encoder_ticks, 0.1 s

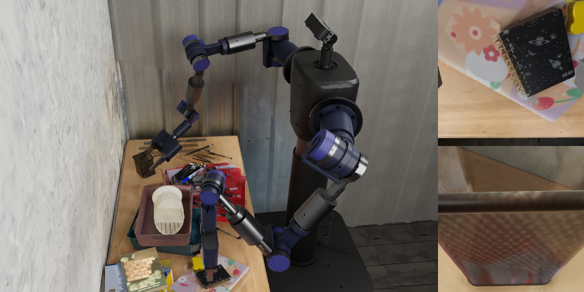R joints -4 90 67 83 -23 -66 26, 645 -258 53, 76 42 -51, 50 -87 2, 90. L joints 58 83 -92 -109 -12 140 -19, 418 464 142, 2 -2 -100, 0 -100 2, 90. Camera 492 1497 1333, -9 -82 -56, -99 10 0
1997,3077,2807,2993,1782,1299,2345,90,2706,2992,997,809,1910,3635,1829,90

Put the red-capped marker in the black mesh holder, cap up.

2050,3075,2795,3098,1764,1240,2332,90,2711,2992,996,806,1910,3634,1830,90
